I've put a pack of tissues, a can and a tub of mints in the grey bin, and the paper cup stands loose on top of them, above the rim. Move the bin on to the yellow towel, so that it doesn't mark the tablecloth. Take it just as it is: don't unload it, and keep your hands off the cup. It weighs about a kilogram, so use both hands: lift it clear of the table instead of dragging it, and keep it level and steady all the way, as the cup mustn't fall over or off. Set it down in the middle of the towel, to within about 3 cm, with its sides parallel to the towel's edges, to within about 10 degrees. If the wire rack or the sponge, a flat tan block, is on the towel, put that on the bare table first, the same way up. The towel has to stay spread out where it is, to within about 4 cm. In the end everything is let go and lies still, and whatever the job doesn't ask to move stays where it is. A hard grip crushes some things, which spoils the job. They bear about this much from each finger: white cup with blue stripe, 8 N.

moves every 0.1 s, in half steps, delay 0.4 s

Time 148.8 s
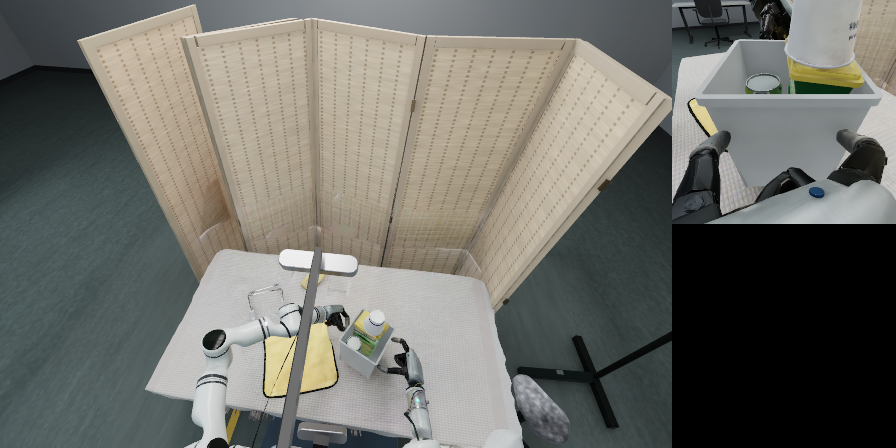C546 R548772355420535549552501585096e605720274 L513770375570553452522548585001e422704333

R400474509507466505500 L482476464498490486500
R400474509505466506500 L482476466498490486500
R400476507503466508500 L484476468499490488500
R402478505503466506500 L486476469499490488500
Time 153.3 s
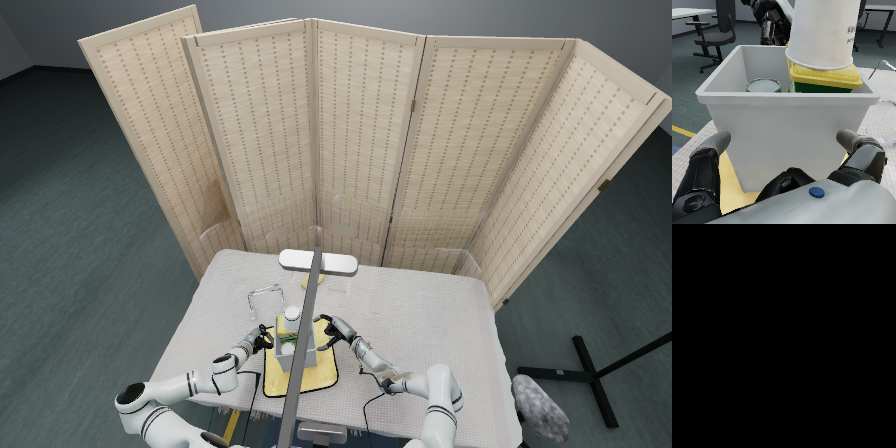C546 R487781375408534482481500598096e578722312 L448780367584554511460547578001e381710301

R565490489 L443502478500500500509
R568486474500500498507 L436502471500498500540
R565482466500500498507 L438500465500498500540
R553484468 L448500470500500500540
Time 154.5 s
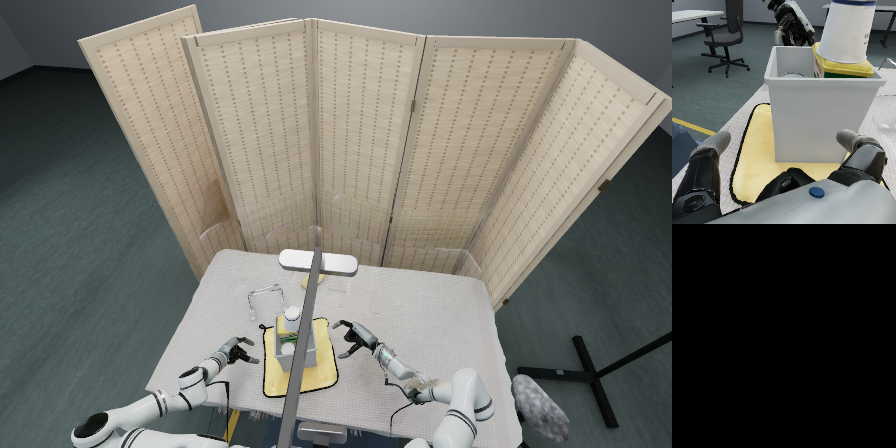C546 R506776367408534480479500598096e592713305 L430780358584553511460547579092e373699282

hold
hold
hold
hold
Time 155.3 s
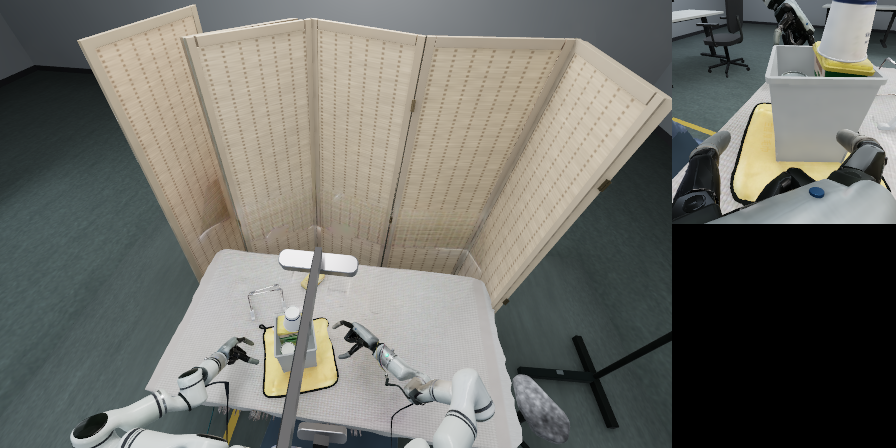C546 R506776367408534481479500598096e592713305 L429780358584553511460547579094e373699282

hold
hold
hold
hold
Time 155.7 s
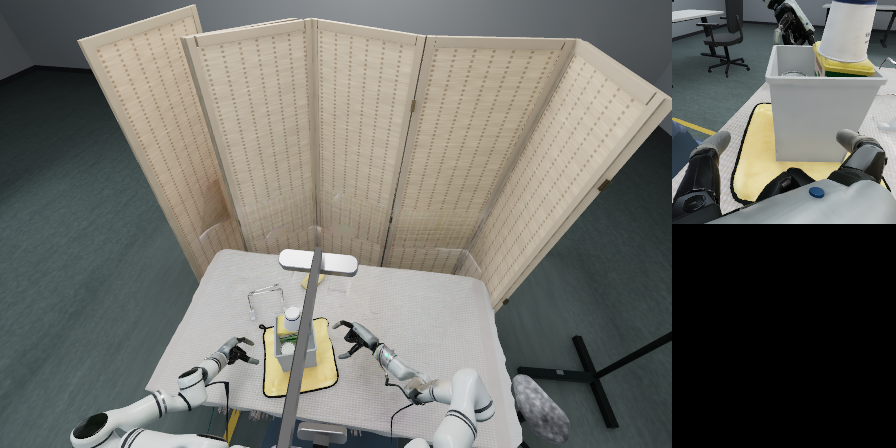C546 R506776367408534481479500598096e592713305 L429780358584553511460547579094e373699282

hold
hold
hold
hold
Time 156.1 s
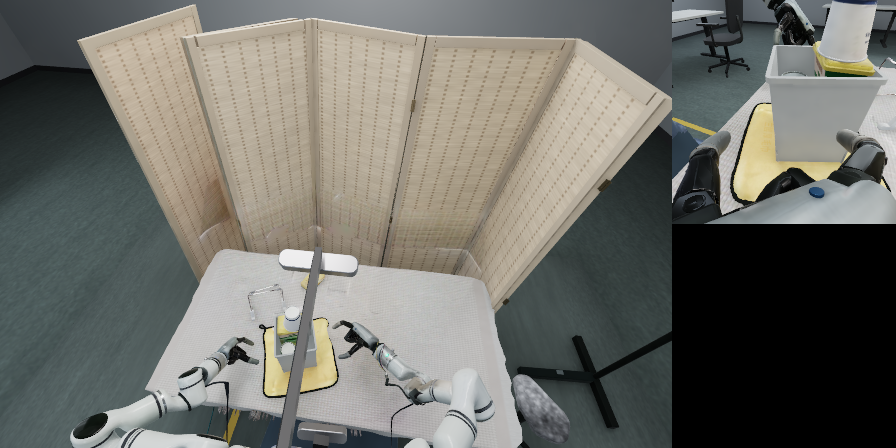C546 R506776367408534481479500598096e592713305 L429780358584553511460547579094e373699282

done
